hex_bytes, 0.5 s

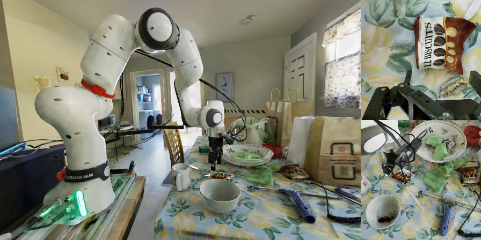R 172 327 727, 0 100 0, -54 0 -84, 88. Camera 377, 0 9 100, 100 5 0

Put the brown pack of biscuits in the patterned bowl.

7FC80A853800800800000
